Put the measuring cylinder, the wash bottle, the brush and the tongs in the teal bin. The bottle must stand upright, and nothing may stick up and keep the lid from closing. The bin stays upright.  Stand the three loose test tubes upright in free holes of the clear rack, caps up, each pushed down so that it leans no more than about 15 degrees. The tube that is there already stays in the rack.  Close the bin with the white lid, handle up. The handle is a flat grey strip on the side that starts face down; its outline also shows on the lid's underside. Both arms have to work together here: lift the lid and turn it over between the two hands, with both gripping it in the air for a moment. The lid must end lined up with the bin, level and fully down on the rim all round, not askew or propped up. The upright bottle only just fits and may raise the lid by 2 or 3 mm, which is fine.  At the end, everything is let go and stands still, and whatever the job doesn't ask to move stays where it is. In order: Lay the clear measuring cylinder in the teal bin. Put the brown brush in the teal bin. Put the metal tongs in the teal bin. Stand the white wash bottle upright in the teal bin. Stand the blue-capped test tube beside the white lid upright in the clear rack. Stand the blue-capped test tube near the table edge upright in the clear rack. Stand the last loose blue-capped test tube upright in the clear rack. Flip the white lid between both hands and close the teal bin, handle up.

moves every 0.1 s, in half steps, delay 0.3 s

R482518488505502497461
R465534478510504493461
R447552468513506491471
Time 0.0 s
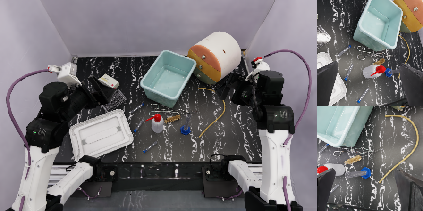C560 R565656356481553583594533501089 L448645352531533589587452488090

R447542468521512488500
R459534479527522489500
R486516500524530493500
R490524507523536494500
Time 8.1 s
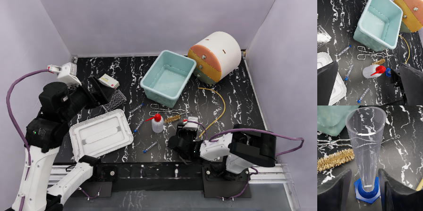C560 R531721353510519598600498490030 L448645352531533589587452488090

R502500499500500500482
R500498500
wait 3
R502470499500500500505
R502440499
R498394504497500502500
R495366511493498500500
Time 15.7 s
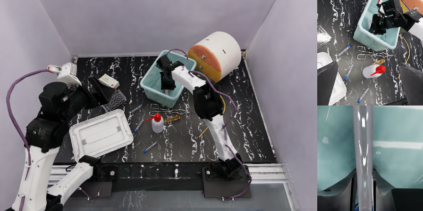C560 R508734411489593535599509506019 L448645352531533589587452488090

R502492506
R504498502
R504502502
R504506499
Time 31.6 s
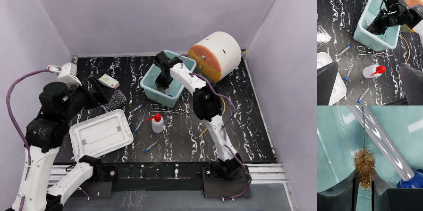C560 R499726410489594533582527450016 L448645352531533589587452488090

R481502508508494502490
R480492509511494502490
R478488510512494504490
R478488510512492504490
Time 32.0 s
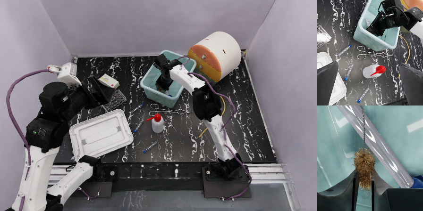C560 R500730410489594532582526449016 L448645352531533589587452488090

R480488509509492503490
R483488504508494502490
R489490502506496501490
R495492503
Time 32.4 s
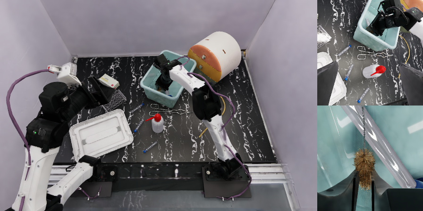C560 R499730411489594533582528450016 L448645352531533589587452488090

R499492503
R504492502
R503492501
R504494499
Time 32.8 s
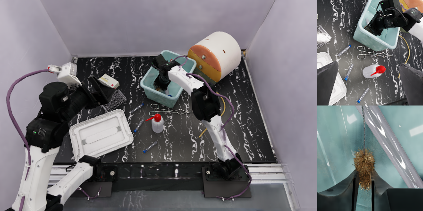C560 R497730411487593536583529453016 L448645352531533589587452488090

R504494499
R503494501
R501490502
R502488503
R502488503
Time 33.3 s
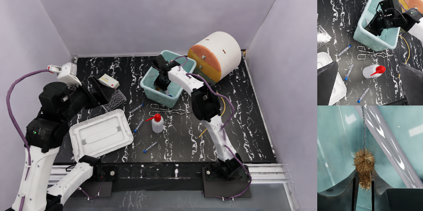C560 R497730411488593535584529453016 L448645352531533589587452488090

R502488503
R499488503
R499490503
R499490503
R501492502
R501492502
R501496502
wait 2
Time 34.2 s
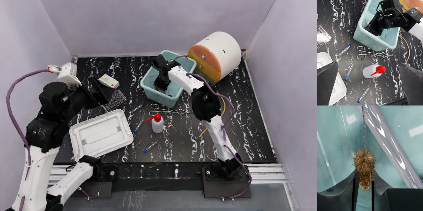C560 R497729411487593536584529453016 L448645352531533589587452488090

hold
R500502500500500500523
R500502500500500500523
R500502500500500500521
hold
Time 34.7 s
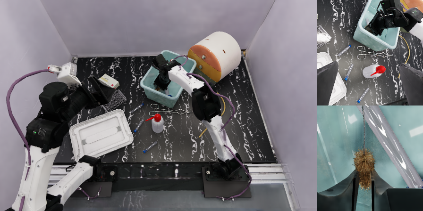C560 R497729411487592536584530454016 L448645352531533589587452488090

hold
hold
hold
hold
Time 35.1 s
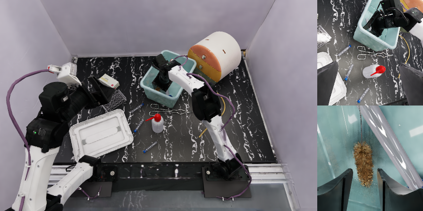C560 R497729411487592536584529454037 L448645352531533589587452488090

hold
R501482497
R503464493
R505430487501496502500
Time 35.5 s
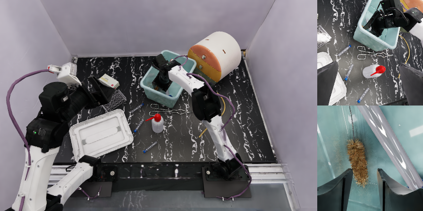C560 R497729411487592536584529454037 L448645352531533589587452488090

R510400483503494501500
R522376475510480500500
R527368469516468502500
R536384461519456499500
R542408459518450498500
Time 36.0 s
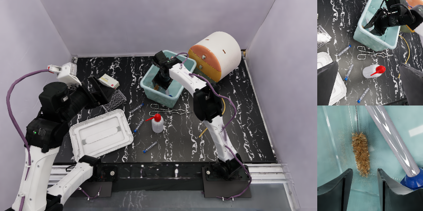C560 R497720410487592537584530455037 L448645352531533589587452488090

R539436461518444498500
R530454470518442498500
R524464472519438499500
R518462473523438501500
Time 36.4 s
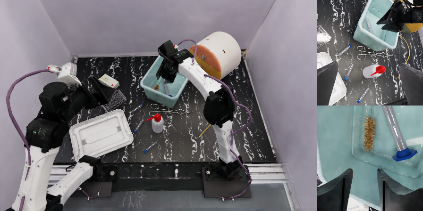C560 R503698405479587545590535473037 L448645352531533589587452488090

R518466473524436503500
R518468473527436504500
R516476474528436505500
R518484473529436504500
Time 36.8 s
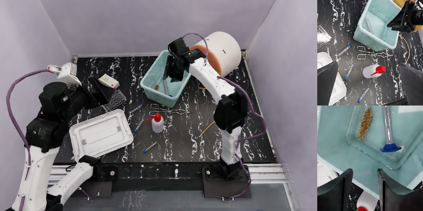C560 R510691399469584545594535499037 L448645352531533589587452488090

R518492473529436504500
R516496474531436506500
R516502474531436506500
R517506472532434508500
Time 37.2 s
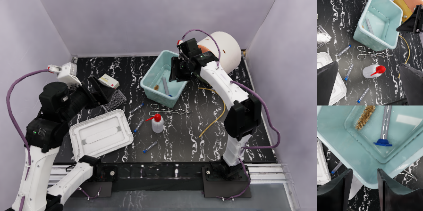C560 R516686393457578545590534526037 L448645352531533589587452488090

R519512470532434508500
R519516468530434509500
R519522468530436509500
R518526466530436509500
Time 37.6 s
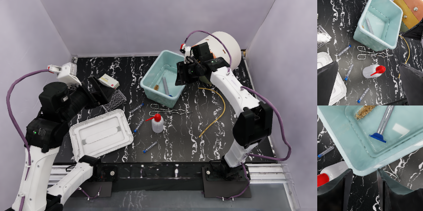C560 R523686388446573542580530552038 L448645352531533589587452488090

R519536463530436509500
R519540463530436509500
R515556465530436509500
R511566466528436510500
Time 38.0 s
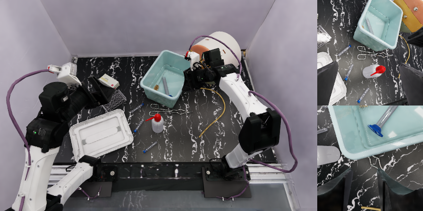C560 R530688383436568536565523573038 L448645352531533589587452488090

R498582472527438511500
R488590479525442512500
R481592486521448513500
R481572494513462513500
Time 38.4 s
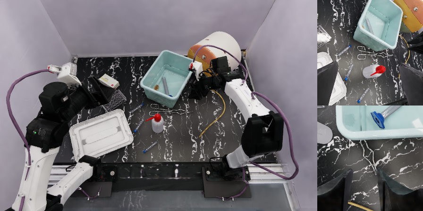C560 R536696378428564527545513588038 L448645352531533589587452488090

R481568496509470513500
R480558499506474513500
R478560496505476514500
R479560495501478512500
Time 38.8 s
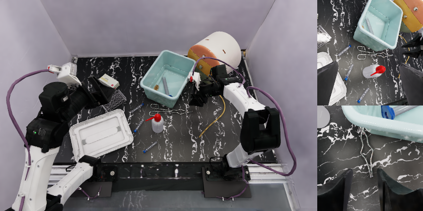C560 R537707376424562519527504596038 L448645352531533589587452488090

R480556489498482511500
R480546489496484512500
R480544489496486512500
R481544486495486513500
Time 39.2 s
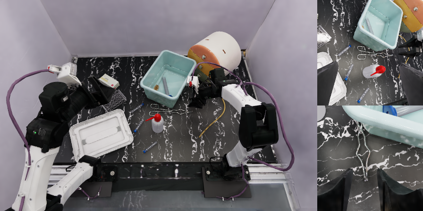C560 R537712377422561516519499598038 L448645352531533589587452488090

R482546484492486513500
R483546485492486513500
R484540484492488513500
R483534482491490511500
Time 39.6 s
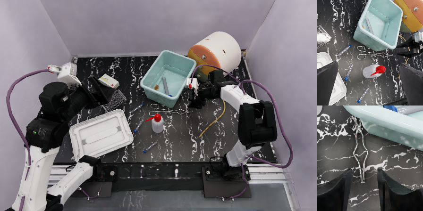C560 R536715377422560516516495599038 L448645352531533589587452488090

R485528481489492512500
R483524482489492512500
R485524481489492512500
R485524481489492512500
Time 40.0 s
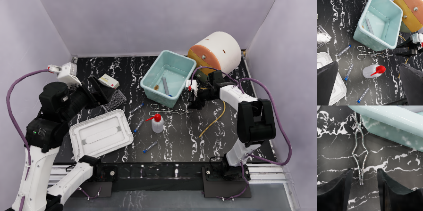C560 R536718378421560514514494599038 L448645352531533589587452488090

R488522482488494511500
R491514487491496508500
R493502493496496505500
R496496498
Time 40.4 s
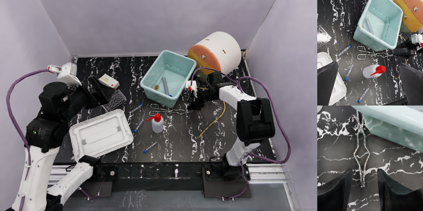C560 R535720377420559512512497599038 L448645352531533589587452488090

hold
hold
hold
hold
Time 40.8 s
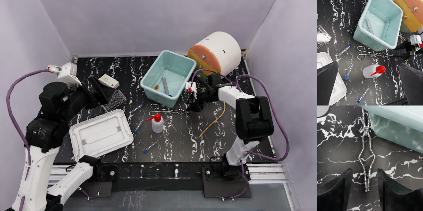C560 R534721375418556509510499599038 L448645352531533589587452488090

R503514501499500498508
R504528499499498498508
R504546499500498500506
R504552499
R502552499
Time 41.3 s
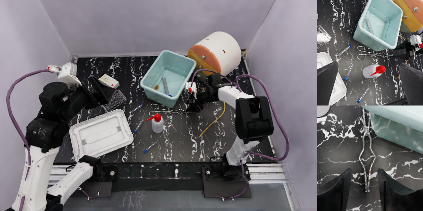C560 R534721375418556508510500600042 L448645352531533589587452488090

R501532504
R501524509507500500500
R500520510507500500500
R500522507
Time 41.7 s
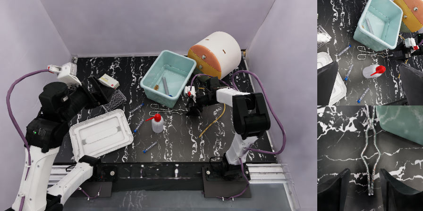C560 R534729374418557505508503600045 L448645352531533589587452488090

R501526502
R501524502
R501524502
R501522504
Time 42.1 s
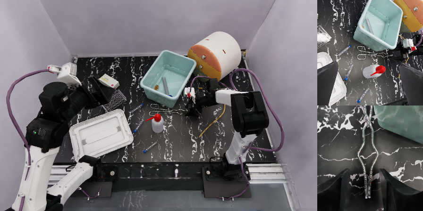C560 R534732375418557506508501600045 L448645352531533589587452488090

R501518502
R501512502
R501506502
R503506501
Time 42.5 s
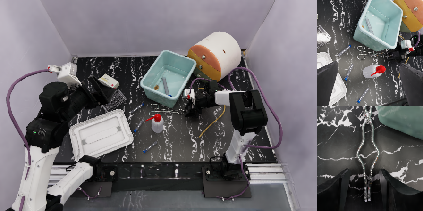C560 R534735375418556506508501600045 L448645352531533589587452488090

R502506499
R502506499
R503506498
R503506498
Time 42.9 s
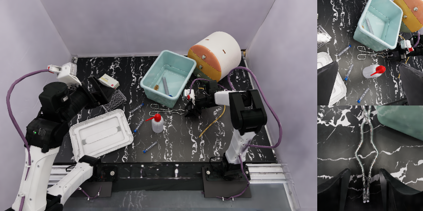C560 R534735375417556507508500600045 L448645352531533589587452488090

R504506499
R503506498
R504506499
R504506499
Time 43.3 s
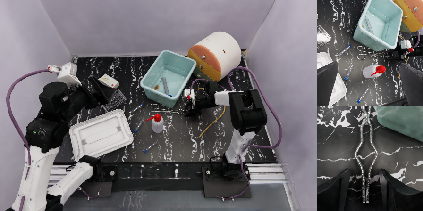C560 R534735375417555507508499600045 L448645352531533589587452488090

R504506499
R504506499
R504506499
R503506498
R503506498
R503506498499500498460
R503506498499500498460
R504504499499500498466
R503504498499500498486
R502504499499500498486
R502504499499500498486
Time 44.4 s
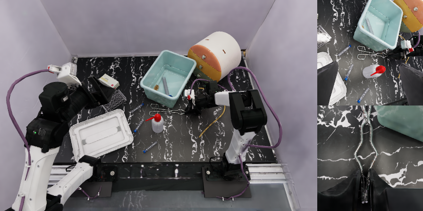C560 R534735375417555507508499600015 L448645352531533589587452488090

R502504499
R502504499
R502504499
R502504499
R502504499
R502504499
R502504499
R502504499
R493494493
R483484485
R466468475
R450450466
R444428453499504506490
R442402454502508518490
R452378458509514530490
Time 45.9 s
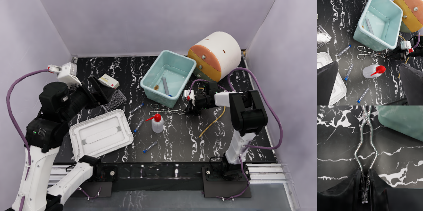C560 R533735374418557508509499600015 L448645352531533589587452488090

R454356468515516540490
R455346470517516546490
R454342468519516550490
R455338465516516552490
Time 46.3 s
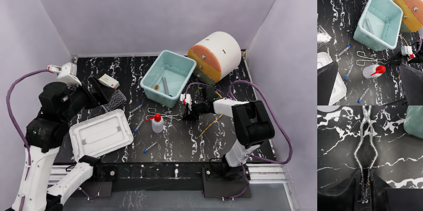C560 R530729363420559510514503599015 L448645352531533589587452488090

R456334460517516554490
R460362476516510545490
R465360480515514543490
R467356484510520544490
